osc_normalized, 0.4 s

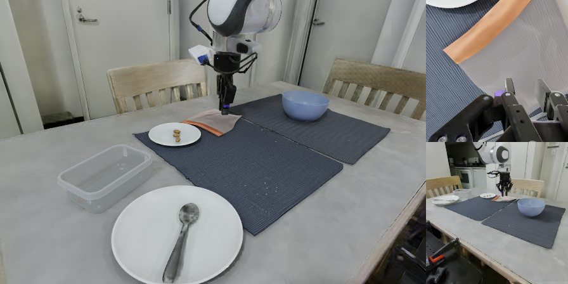R 723 -7 50, 0 0 -100, 88 -48 0, 30. Camera 194 504 324, 66 -59 -47, -65 -76 5

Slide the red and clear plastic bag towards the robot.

[0.009, -0.012, -0.108, 0.002, -0.005, 0.002, -0.36]
